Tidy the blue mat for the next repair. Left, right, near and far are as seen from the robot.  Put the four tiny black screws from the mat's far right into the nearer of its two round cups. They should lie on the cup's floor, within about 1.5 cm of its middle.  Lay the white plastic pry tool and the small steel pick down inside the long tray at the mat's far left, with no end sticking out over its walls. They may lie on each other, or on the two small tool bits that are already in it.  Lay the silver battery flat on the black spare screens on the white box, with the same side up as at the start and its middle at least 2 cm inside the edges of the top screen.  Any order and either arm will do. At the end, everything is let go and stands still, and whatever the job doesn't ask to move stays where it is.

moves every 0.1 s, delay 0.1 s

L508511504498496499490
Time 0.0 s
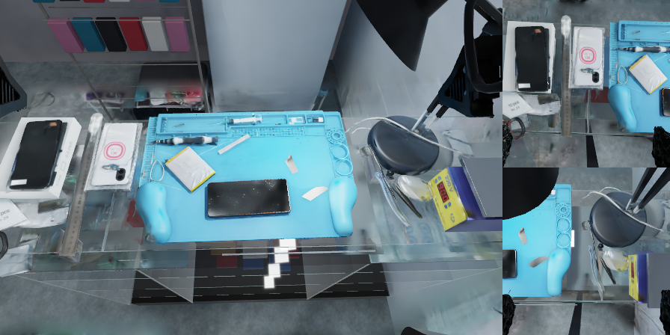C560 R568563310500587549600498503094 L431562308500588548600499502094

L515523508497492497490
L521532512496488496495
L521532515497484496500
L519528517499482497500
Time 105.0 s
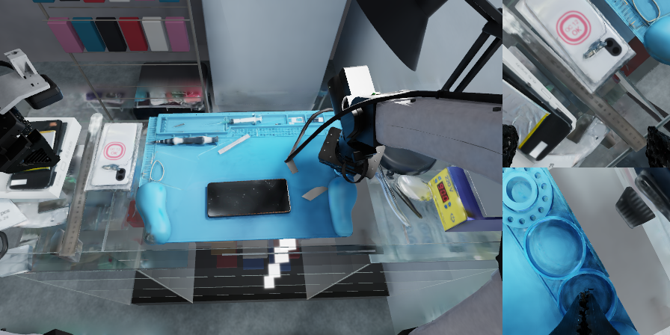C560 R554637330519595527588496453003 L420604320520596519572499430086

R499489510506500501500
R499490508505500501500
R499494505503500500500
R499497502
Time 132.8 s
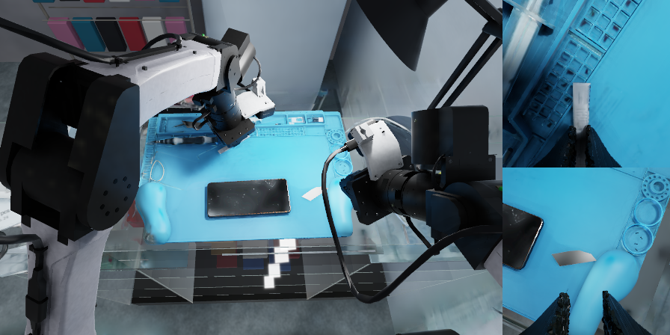C560 R545614308476582552590500543024 L497639344516598508555498417009

L485448511505509500500
L480454511506516501500
L469464512506521501500
L464468514506523501500
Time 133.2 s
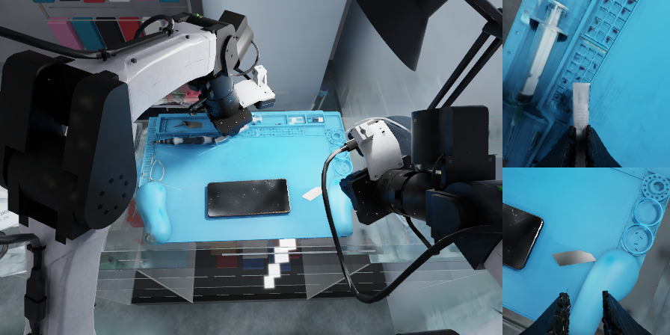C560 R545614308476582552590500543024 L495632347515598508547500412009

L463469517507525500500
L465470518508527499500
L470475515507528499500
L474479513506528499500
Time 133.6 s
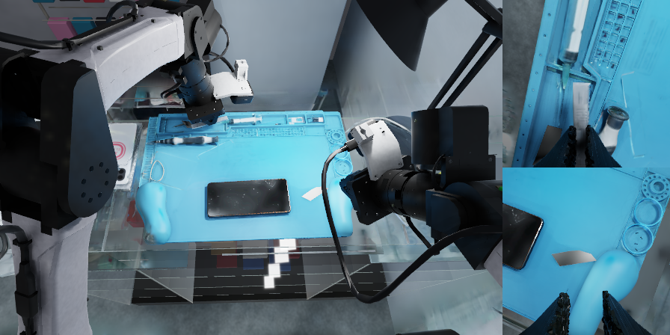C560 R545614308476582552590500543024 L483629353514598510526506404009

L478487511504523498500
L479496510501518497500
L482508507498512496500
L486514504497507496500
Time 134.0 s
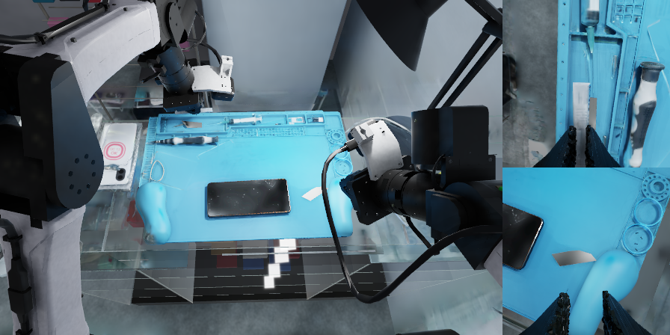C560 R545614308476582552590500543024 L475627357515598513506512401009

L490513502497504496500
L496505502498502496500
L499505502499501495500
L500506503500501495500
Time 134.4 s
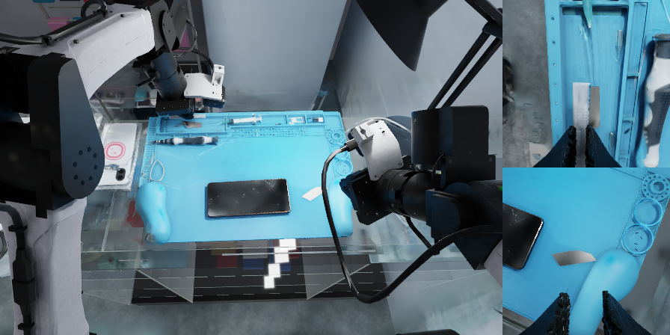C560 R545614308476582552590500543024 L471632358515599509501509400009

L500506503500500495500
L500506501500500495500
L500507500499500495500
L499507500499499495500
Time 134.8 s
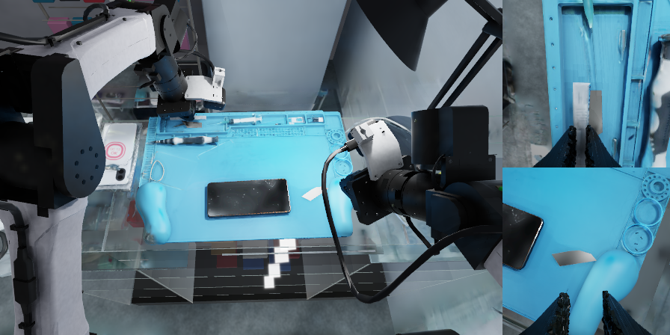C560 R545614308476582552590500543024 L471634358515598509501509400009

L500506501499499495500
L499506500499499496500
L499506500499499496500
L499505499498499496500
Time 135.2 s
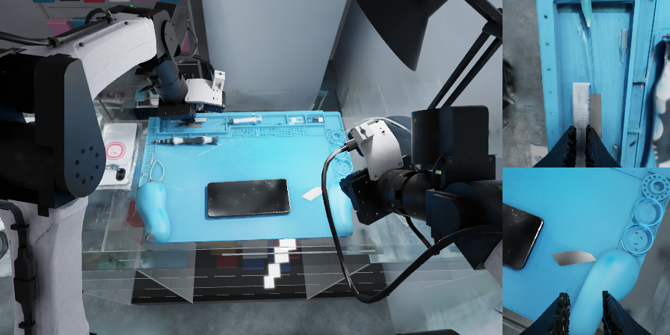C560 R545614308476582552590500543024 L471636358515598509500509400009

L499503500498499496500
L499502500499499496500
L500500500499499496500
L499500500499499496500
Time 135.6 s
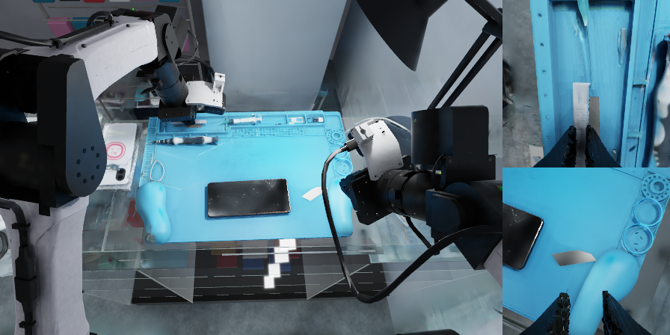C560 R545614308476582552590500543024 L471637358515598509500509400009

L500499500499499496500
L499500500499499496500
L500500500499500497500
hold
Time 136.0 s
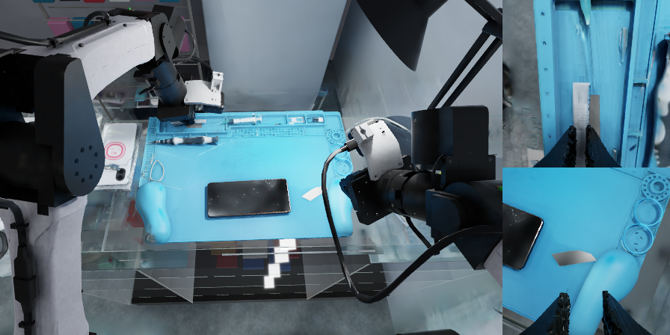C560 R545614308476582552590500543024 L471637358518598508502508400009

hold
hold
hold
L501498501
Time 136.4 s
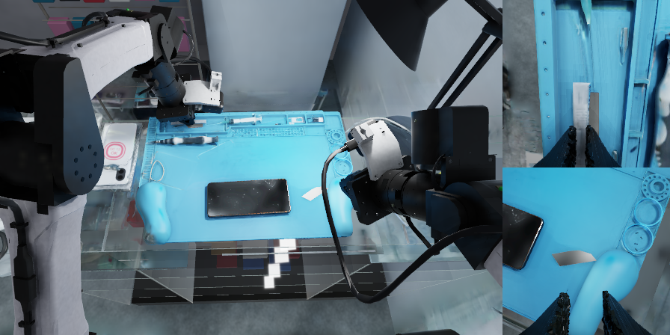C560 R545614308476582552590500543024 L471638358519598508502508400009

L501498501
L500498501501500500509
L500498501501500500509
L500498501501500500506
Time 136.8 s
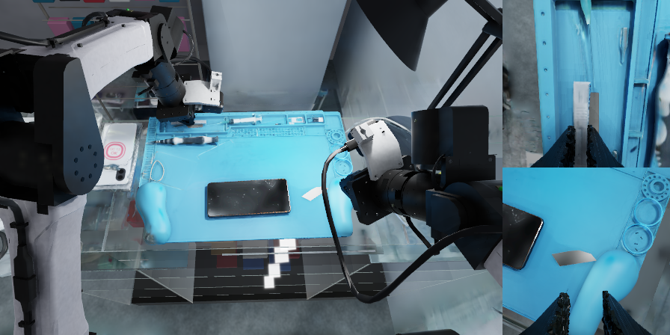C560 R545614308476582552590500543024 L471638358519598508501508400014

L500498501
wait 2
L500490500502500500500
L500482500503500500500
L500470498506500499500
L500456498509500499500
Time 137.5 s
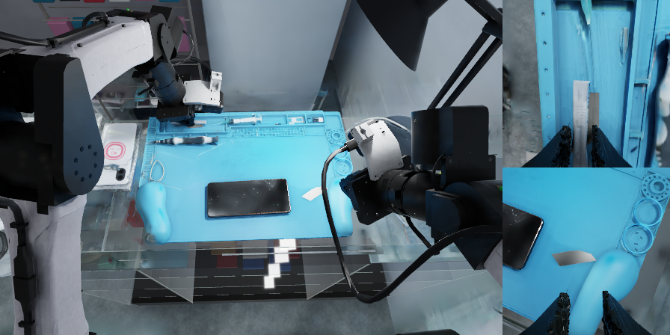C560 R545614308476582552590500543024 L471637358519598508501508400017

L495445491510497499500
L491439488511494498500
L483444478508490498500
L476452471505486498500
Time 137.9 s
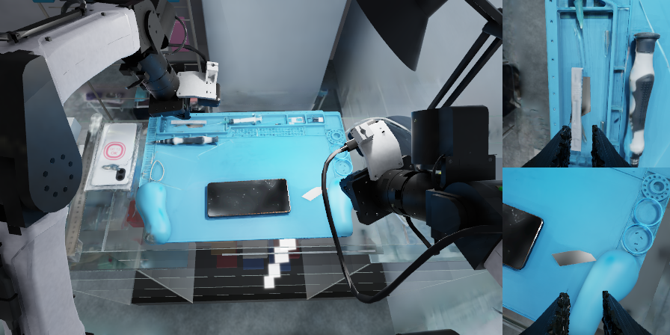C560 R545614308476582552590500543024 L470626354520597515502514401017

L472459467503484498500
L472461466502483499500
L481470477502487499500
L489479487502491500500
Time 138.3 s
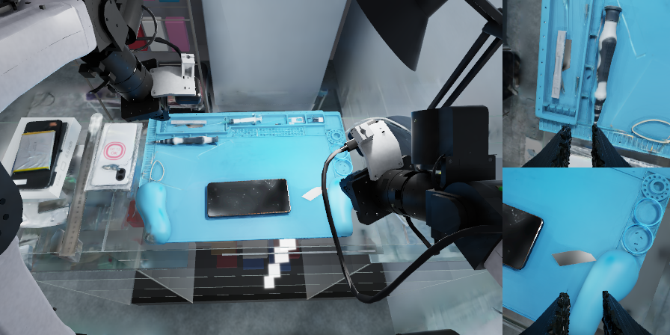C560 R545614308476582552590500543024 L462615345520596520515517403017

L494489492501494500500
L496494492500495501500
L496493493500496501500
L496491495501496501500
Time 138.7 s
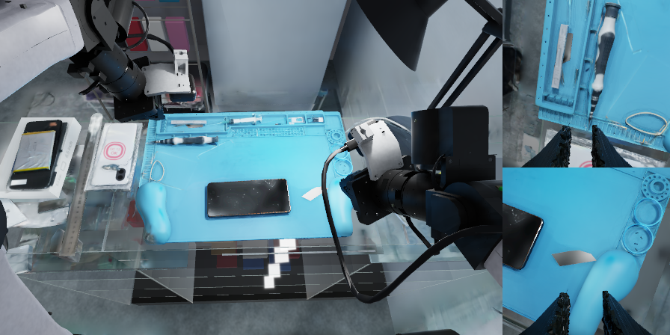C560 R545614308476582552590500543024 L461613344520596521518517403017

L496490496501497501500
L496492497
L496497498
L497501498
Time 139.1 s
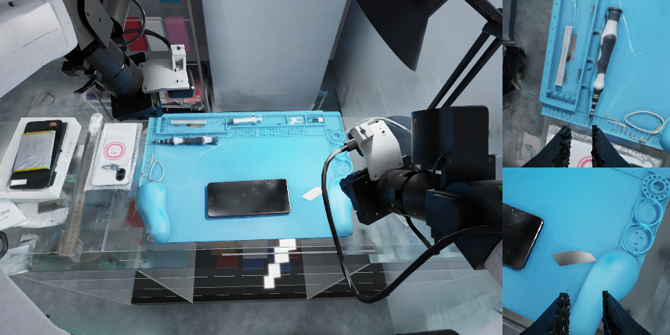C560 R545614308476582552590500543024 L461611344520595523520519404017

L497503498
L498502498
L498502499
hold
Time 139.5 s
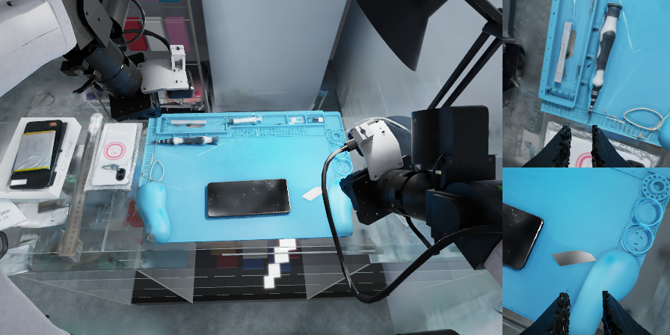C560 R545614308476582552590500543024 L461611343518596523521519404017

hold
hold
hold
hold
R500501501499505500477
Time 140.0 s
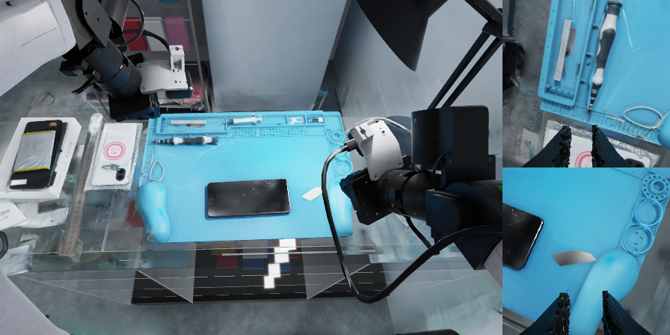C560 R545614308476582552590500543024 L460611343518596522521518404017

R500502503499510500477
R501504506499517500493
R500505509499522500500
R502505512500526500500
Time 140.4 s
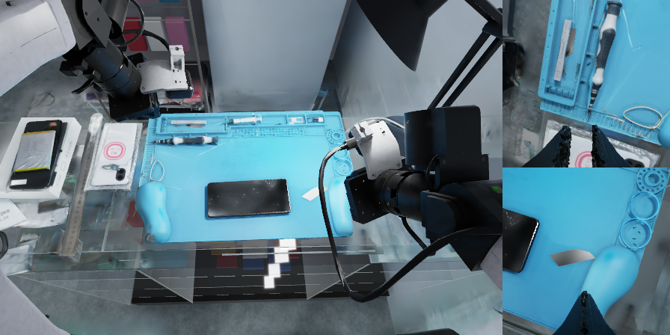C560 R545615308480583552594501535000 L460611343518596522521518404017

R504505514501529500500
R505503515502531500500
R506502516502531500500
R506500518503531500500
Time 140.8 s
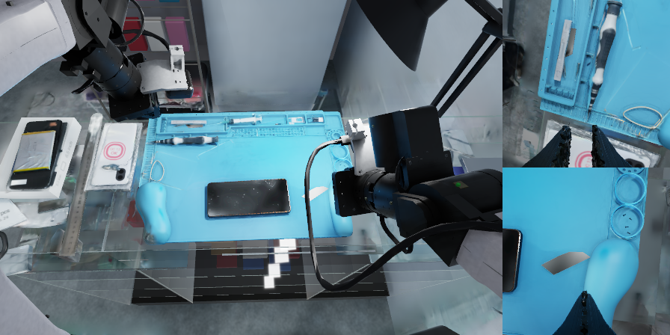C560 R544618309494586551599500511000 L460611343518596522521518404017

R505496520505532500500
R504494520506532500500
R504495519506531500500
R505496517505531500500
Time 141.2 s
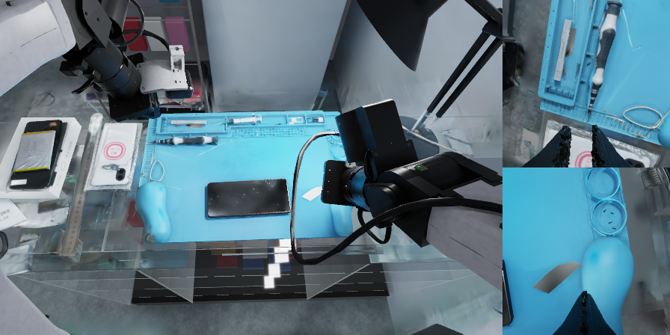C560 R545621312508587549599500484000 L460611343518596522521518404017

R506498515503531499500
R506499512502531499500
R508501508501531498500
R509503505501531498500
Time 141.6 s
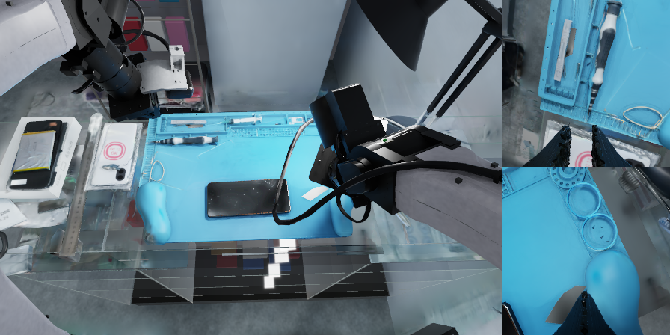C560 R545621318521586546590501457000 L460611343518596522521518404017

R510504504501530497500
R510505504502530497500
R511506505503530496500
R512507505504529496500
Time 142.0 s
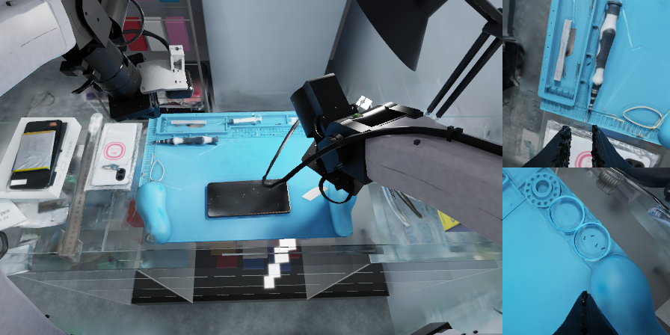C560 R546623321531586540575503433000 L460611343518596522521518404017

R513508505504529496500
R514507504504529496500
R515507504504529496500
R516506503504529495500
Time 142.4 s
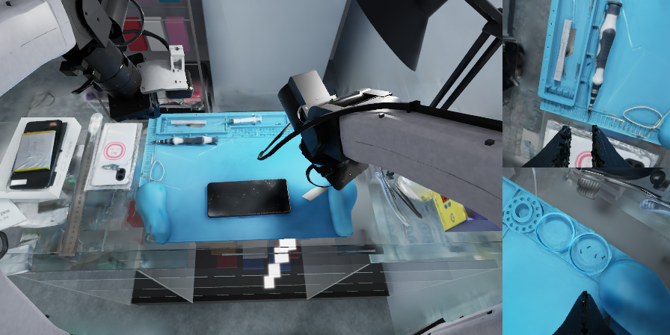C560 R547626325540585533554507416000 L460611343518596522521518404017

R517506500503529495500
R520508499501525494500
R522509497499520493500
R520507494497513493500
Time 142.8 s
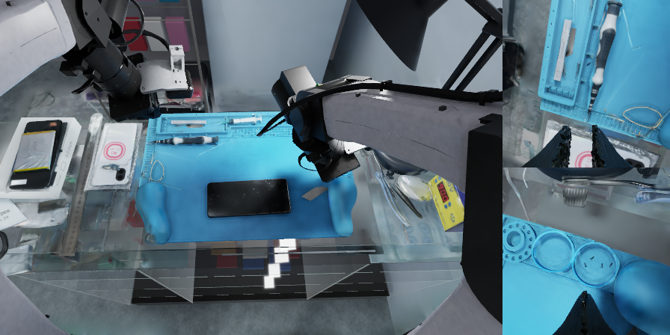C560 R548629328547585526531511406000 L460611343518596522521518404017

R518506493496509493500
R517505493495506493500
R517505493495504493500
R517506493494504492500
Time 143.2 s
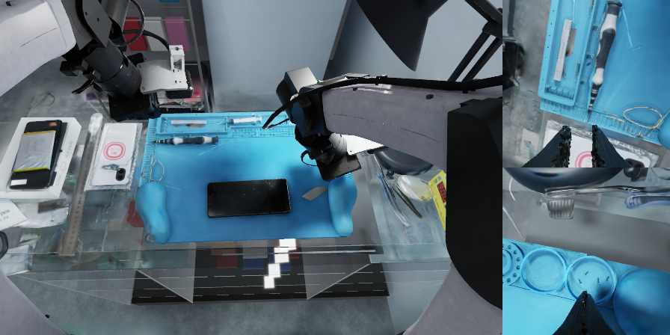C560 R551632329549585521523511403000 L460611343518596522521518404017

R516505493494503492500
R514506493494502493500
R513506492493502493500
R511504492494501493500
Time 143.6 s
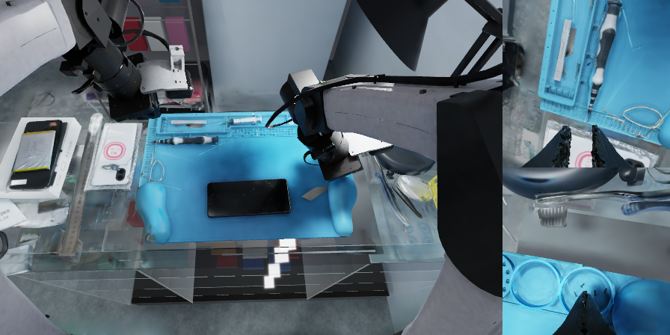C560 R553634329551584518520509402000 L460611343518596522521518404017

R510503492495501493500
R510500491495501493500
R510500492495501494500
R509500492495500494500
R509500492495500494500
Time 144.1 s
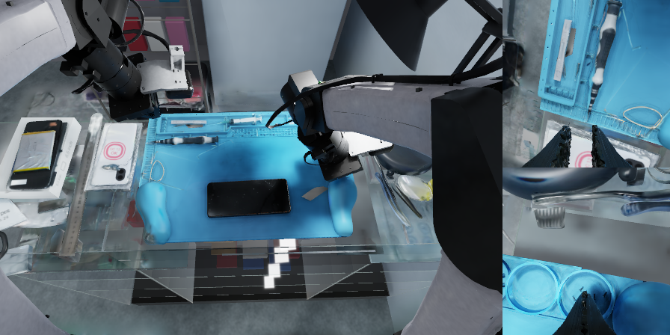C560 R554635329551584517520507402000 L460611343518596522521518404017

R508500492496500494500
R506499494497500496500
R504499497
R502499499
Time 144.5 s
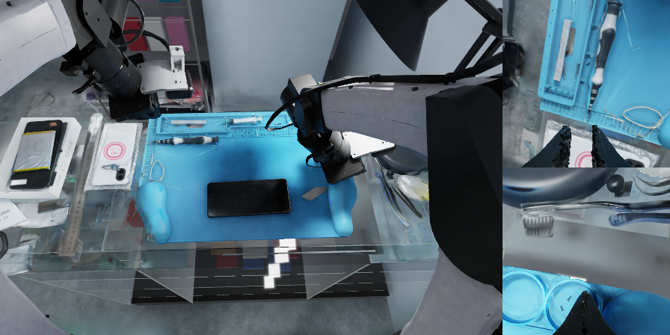C560 R556635327555582514520503402000 L460611343518596522521518404017

hold
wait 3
R499503500
R498505501499500500500
R498506501
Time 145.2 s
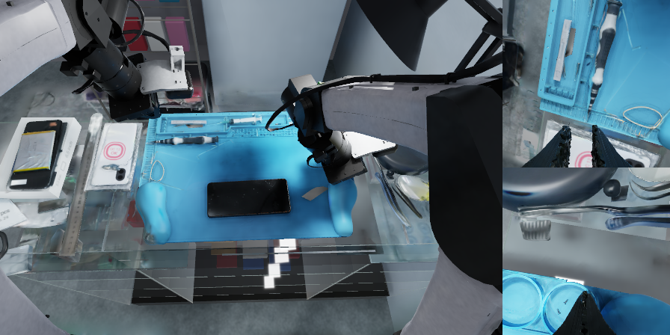C560 R556635327556582513520502402000 L460611343518596522521518404017

R497506501499500500500
R498505500
R497504501499500500500
R497504501
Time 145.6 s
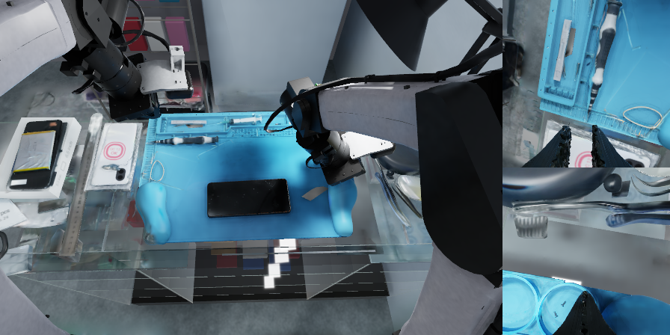C560 R556637327556582511520500402000 L460611343518596522521518404017

R497503501
R498502499
R498501499
R498501499
